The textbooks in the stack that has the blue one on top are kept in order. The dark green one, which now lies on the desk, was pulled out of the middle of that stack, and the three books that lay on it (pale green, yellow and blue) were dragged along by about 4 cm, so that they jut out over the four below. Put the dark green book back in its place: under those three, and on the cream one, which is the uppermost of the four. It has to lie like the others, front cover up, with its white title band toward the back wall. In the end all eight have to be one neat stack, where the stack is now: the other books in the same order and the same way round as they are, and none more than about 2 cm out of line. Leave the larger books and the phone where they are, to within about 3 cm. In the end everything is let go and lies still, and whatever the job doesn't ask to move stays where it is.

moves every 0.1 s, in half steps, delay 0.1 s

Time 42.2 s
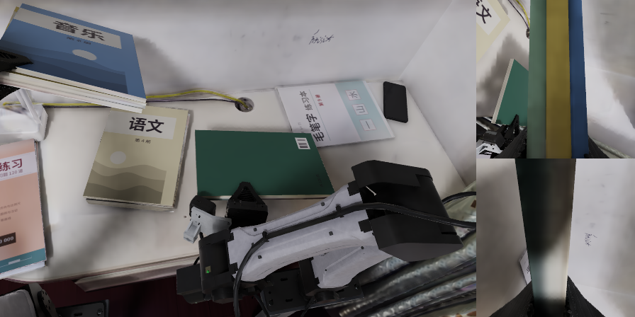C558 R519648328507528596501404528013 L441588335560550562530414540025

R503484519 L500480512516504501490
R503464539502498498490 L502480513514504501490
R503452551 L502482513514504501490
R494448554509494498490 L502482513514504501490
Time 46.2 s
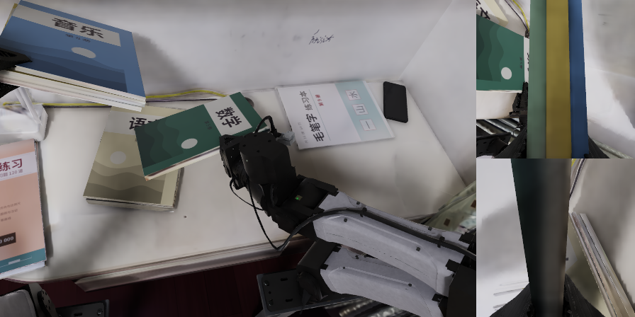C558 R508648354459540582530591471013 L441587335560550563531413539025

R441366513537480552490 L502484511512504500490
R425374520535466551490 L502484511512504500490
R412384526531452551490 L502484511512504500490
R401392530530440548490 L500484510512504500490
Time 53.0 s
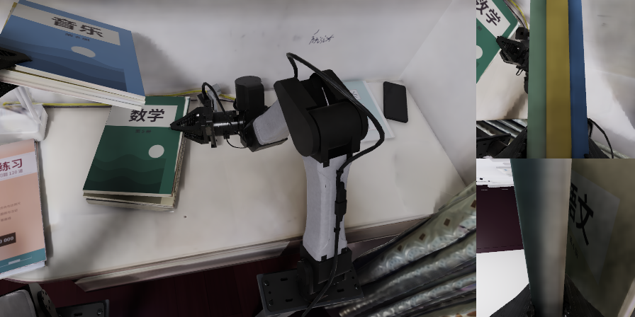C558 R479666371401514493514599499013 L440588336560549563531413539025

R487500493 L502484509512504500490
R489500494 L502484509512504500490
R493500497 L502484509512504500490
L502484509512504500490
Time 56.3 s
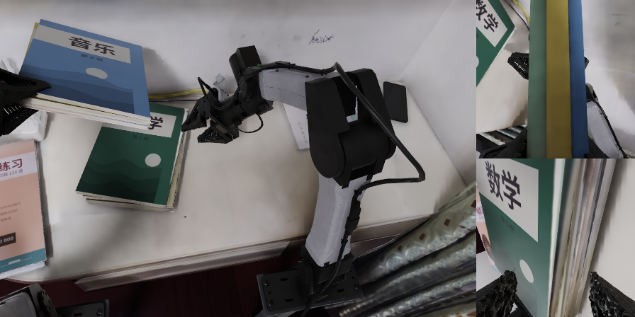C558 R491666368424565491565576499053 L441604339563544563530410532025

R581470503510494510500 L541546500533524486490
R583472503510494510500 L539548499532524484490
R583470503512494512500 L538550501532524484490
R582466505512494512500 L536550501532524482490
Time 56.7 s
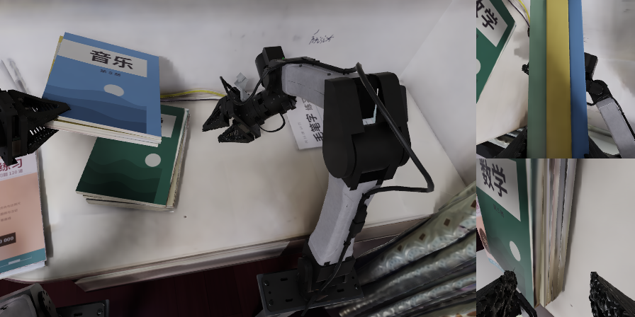C558 R505664367425565490566575499053 L445619340570536562529407522025

R557468509514494513500 L539550499532526482490
R532468512514494513500 L539550499534526482490
R511468518516496513500 L535542498532526484490
R508468524518498514500 L531546500529526485490
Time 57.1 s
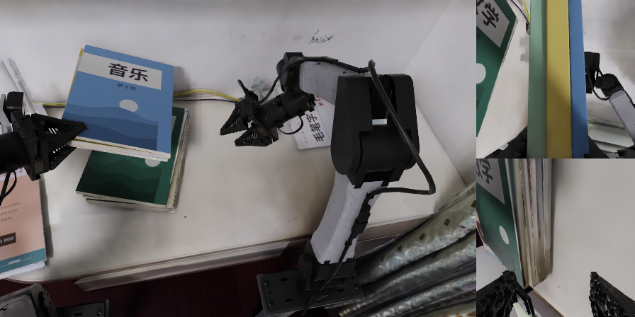C558 R511664365425565487566575498053 L448632341576526560525404511025

R505470527518498514500 L527556499525524486490
R505470527518500514500 L521540496520518490490
R505474525514500511500 L516544489514514490490
R507482518511502508500 L513546486512510492490
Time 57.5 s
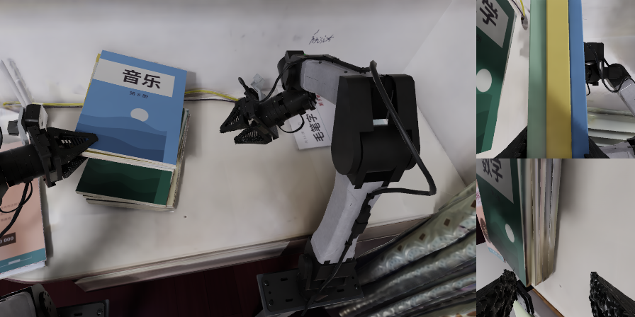C558 R511661366423562489563578502053 L450640343580520557522403503025

R504490513507500503500 L511534484511510494490
R501498504 L510542481505508493490
L508544481503508494490
L508548481503508494490
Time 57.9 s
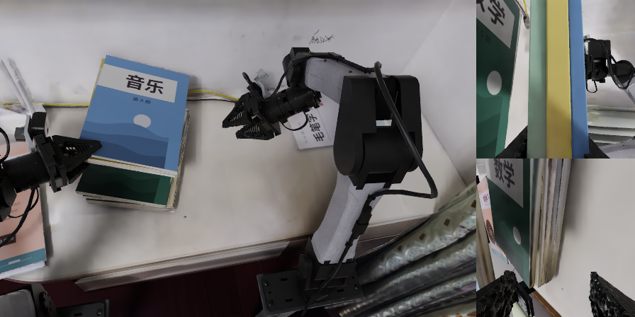C558 R512660368421561491561579505053 L450646343581517556522402499025

L510540479501508494490
L508536477501506494490
L508532477503506496490
L508530477505506497490
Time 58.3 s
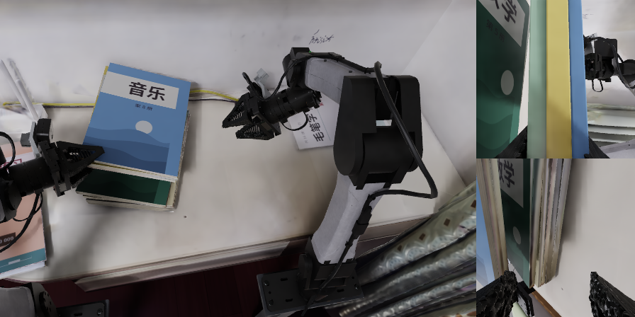C558 R512660368421561491561579505053 L450650343581517555521402500025

L509532475503506494490
L509532473501506494490
L509532471499506494490
L509530471499506494490
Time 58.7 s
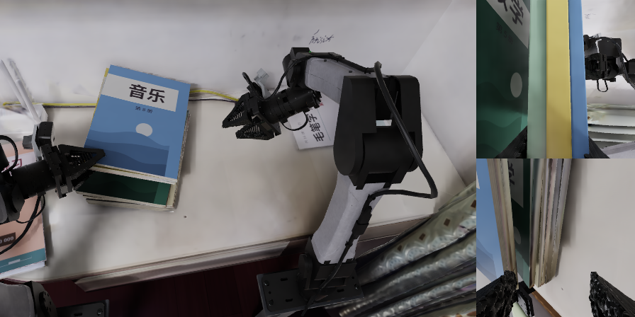C558 R512660368421561491561579505053 L450654344581517556522402498025

L509524471501506494490
L509520471501506494490
L512516470499506494490
L512512470499506494490
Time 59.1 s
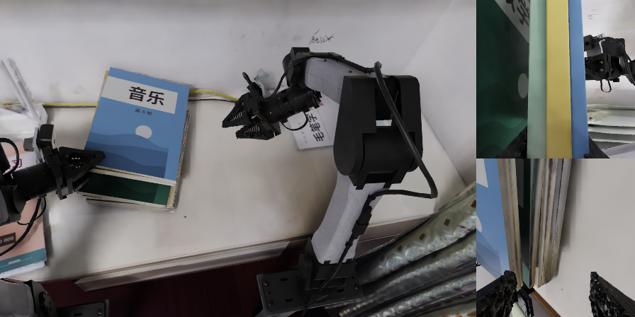C558 R512660368421561491561579505053 L450655344581517556522403497025

L512514470498506491490
L514514470498506491490
L513510472498506491490
L512502480500508492490
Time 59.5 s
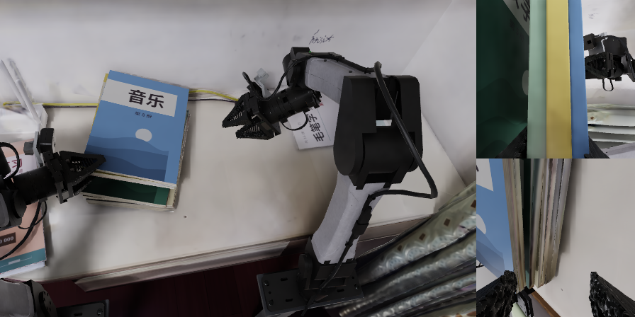C558 R512660368421561491561579505053 L450658342581518556522402499025

L508492487501508494490
L505488493503508494490
L505486493505508495490
L505486493503508494490
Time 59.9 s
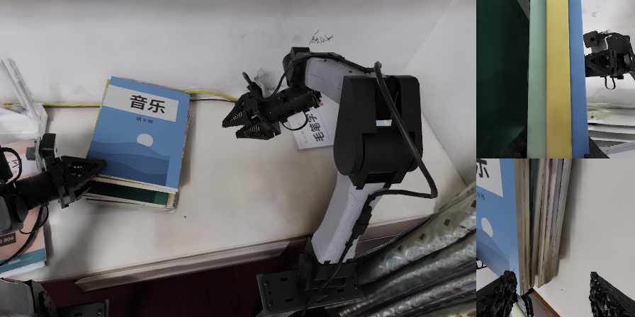C558 R512660368421561491561579505053 L450659341581518556522402499025

L507486493503508494490
L508486491501508494490
L508486491501508492490
L507486493501508492490
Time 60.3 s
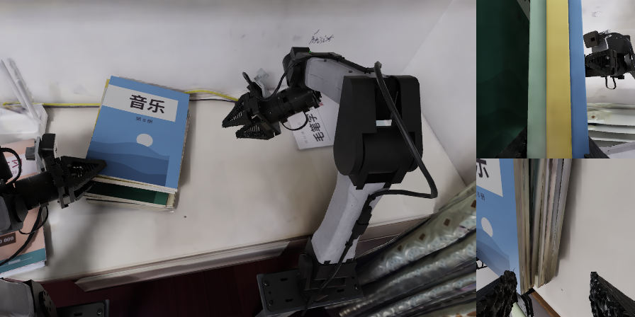C558 R512660368421561491561579505053 L450659341581518556522403499025

L507484493503508493490
L507484495503508493490
L506474491503510493490
L504462489503512493490
L501464482503514494490
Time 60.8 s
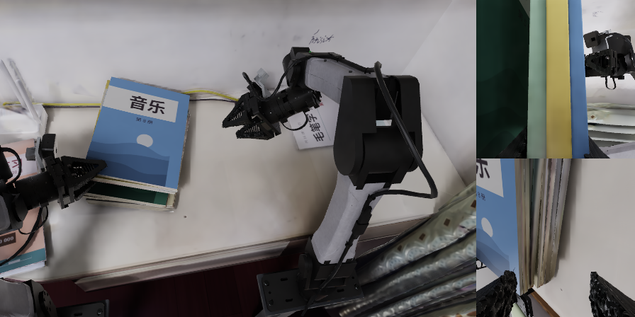C558 R512660368422561491561579505053 L450658341581518555522402501025

L499470475505518495490
L505482472505518493490
L514494468505518487490
L523504464499516482490
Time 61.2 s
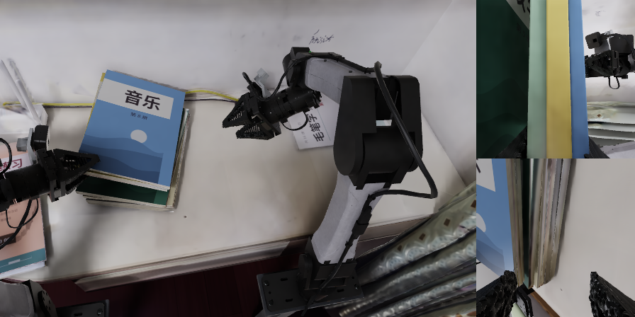C558 R512660368422561491561579505053 L447657342581523555530405496025

L525506466496516477490
L524502468496514477490
L526500468498514479490
L527498466498514479490
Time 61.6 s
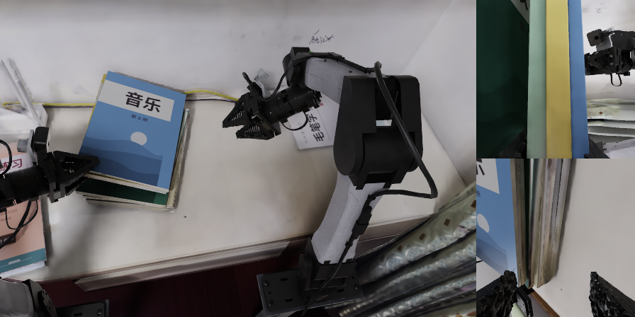C558 R512660368422561491561579505053 L447658342582522554528404496025

L527498466497514481490
L525498466497514481490
L527498466495514481490
L524498468495512481490
L522498472493510480490
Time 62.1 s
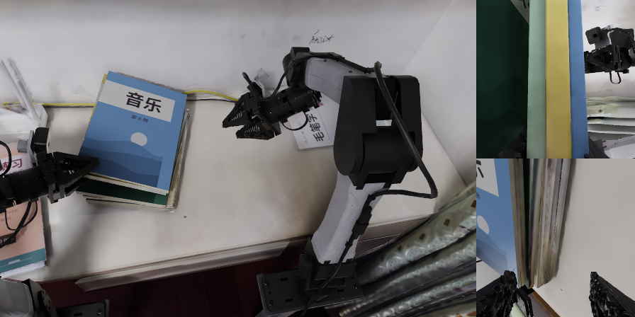C558 R512660368422561491561579505053 L447658341582521553527404495025

L521496473495508483490
L519494475497508483490
L518492479497508485490
L516490481497506485490
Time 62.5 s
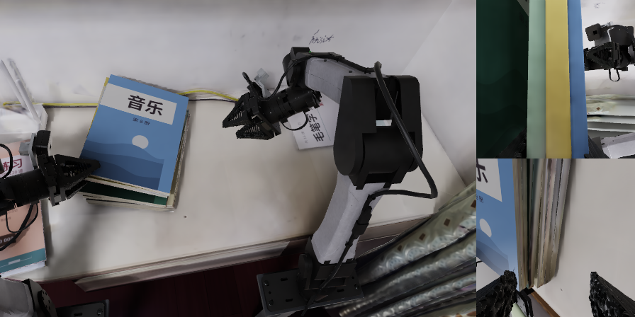C558 R512660368422561491561579505053 L448659340583520552526403496025

L515490485499506486490
L512488488499506486490
L510484492500506488490
L507484495500504488490
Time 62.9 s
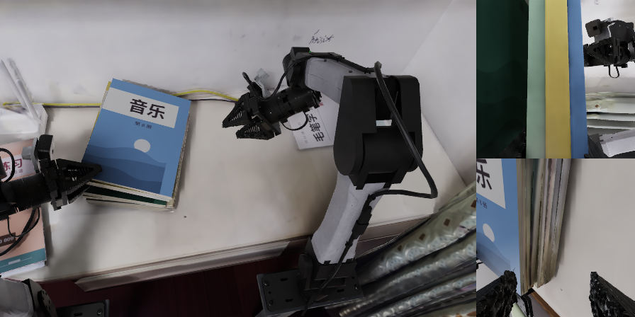C558 R512660368422561491561579505053 L448659339584519551524403496025

L507484495498504487490
L507484495498504487490
L507484495500504488490
L507484495500504490490
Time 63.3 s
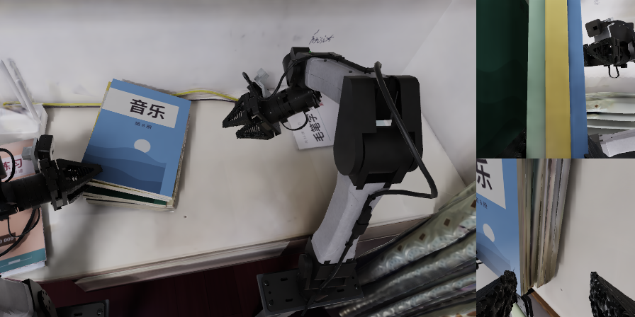C558 R512660368422561491561579505053 L449659339584519551524403496025

L507482495500504490490
L507482495500504490490
L505482495500504490490
L505484495500504490490
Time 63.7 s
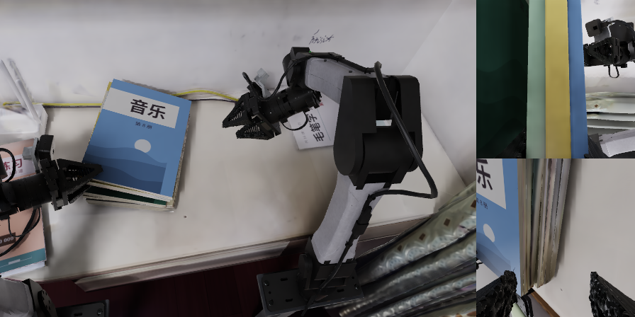C558 R512660368422561491561579505053 L449659339584519551524403496025

L505484495500504490490
L505482495502504490490
L511476496497504493540
L517468495494502499540
L514468499487500506540
L501482506481494517510
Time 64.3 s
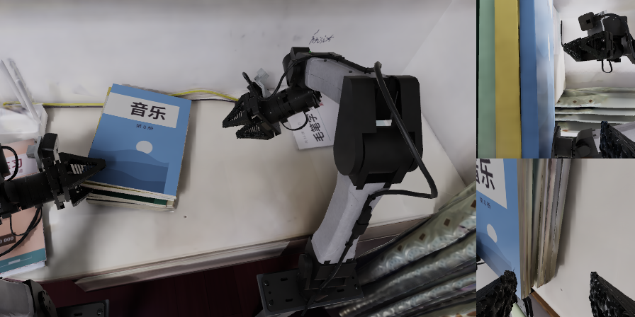C558 R512660368422561491561579505053 L452656337587516547521402495066

L489502514473490525505
L481514523467486535500
L479524525463484544500
L478530522464484552500
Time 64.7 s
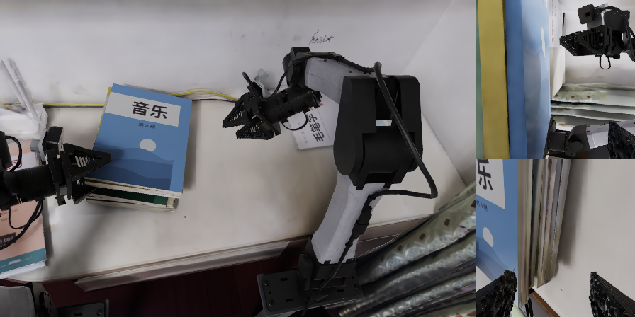C558 R512660368422561491561579505053 L455652337587525543526403504074

L474536521461484558500
L470540521456482561500
L464550518453480564500
L457556512453478566500
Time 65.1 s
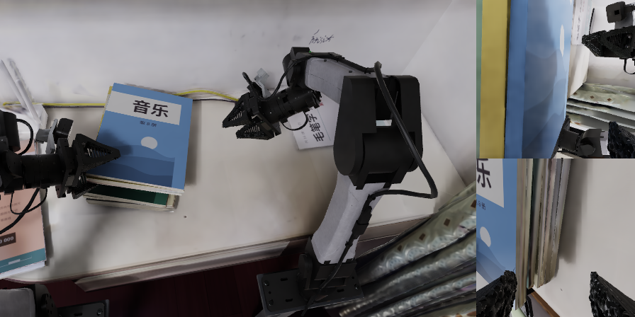C558 R512660368422561491561579505053 L457653339582542538540410514074

L448552506463478556500
L440544505473478544500
L425540496479478535500
L419536489482480531500
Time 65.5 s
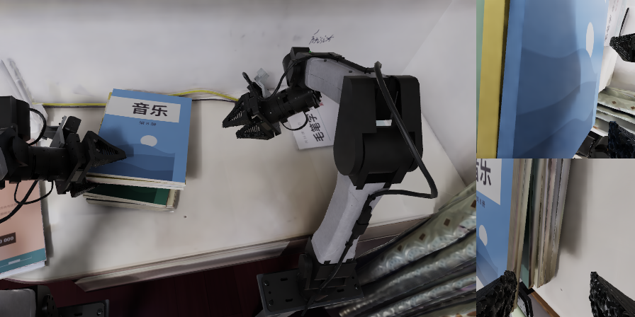C558 R512660368422561491561579505053 L457655339575557533552418524074

L406534480484482530500
L399532473486486530500
L400506467487490526500
L403484462485494524500
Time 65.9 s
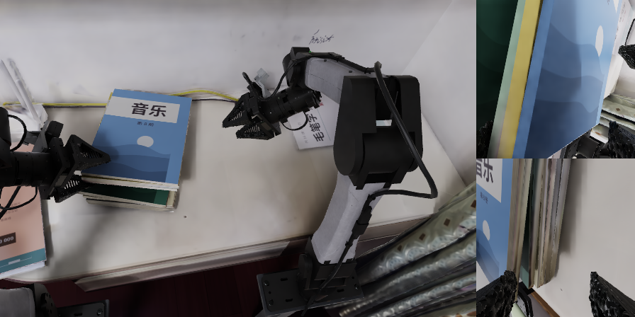C558 R512660368422561491561579505053 L446656337570560538554420527074

L414460457484496521500
L426454451480500519500
L451496438466500518500
L469528435461500515500
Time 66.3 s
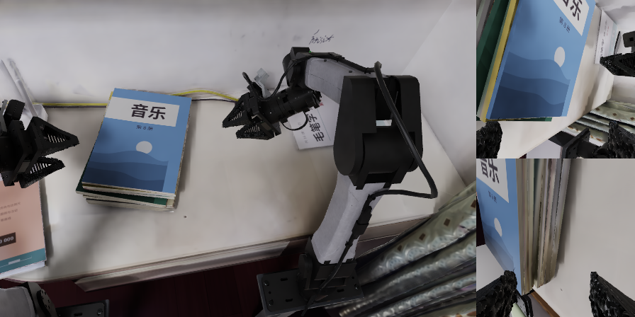C558 R512660368422561491561579505053 L437642339569557546555419518074

L481552439457498514500
L477554447458496517500
L472554454460494517500
L472554456462494517500
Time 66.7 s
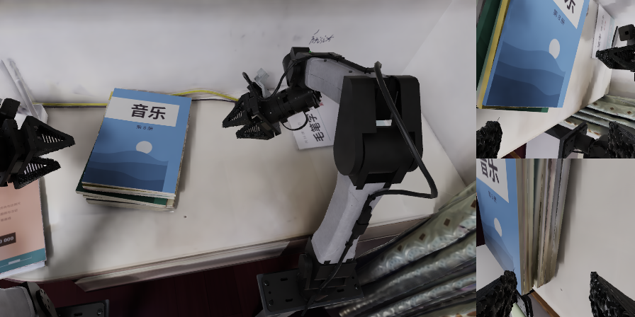C558 R512660368422561491561579505053 L438641336570557543554418519074

L471554458464496520500
L476554463466498520500
L480548468470500521500
L480540476478500520500
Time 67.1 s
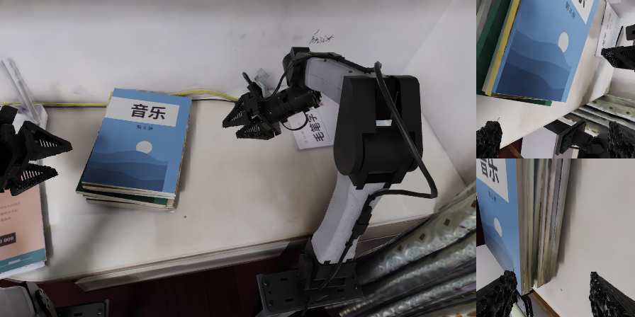C558 R512660368422561491561579505053 L436643333570560539554420527074

L481532480482500519500
L482526486489500516500
L485522491491500515500
L489516494494500511500
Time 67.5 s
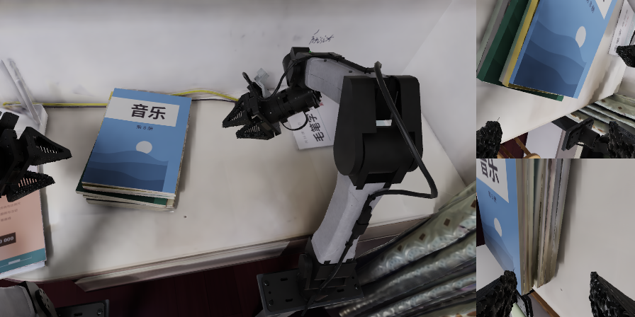C558 R512660368422561491561579505053 L435646332567565536557424531074

L493512497497500507500
L496506499
hold
hold
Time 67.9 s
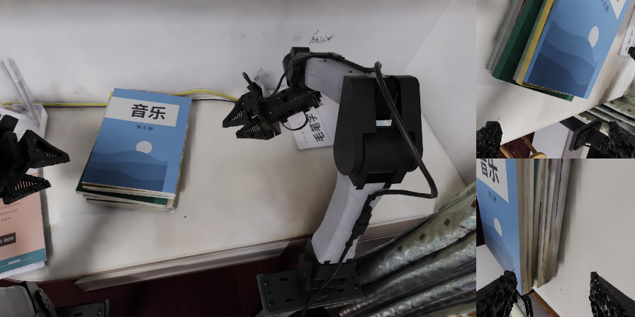C558 R512660368422561491561579505053 L434647331564569534560427533074

hold
hold
hold
hold
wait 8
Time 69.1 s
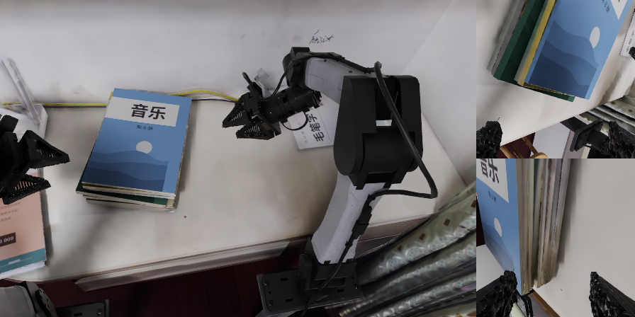C558 R512660368422561491561579505053 L434648331564569534561428532074

done
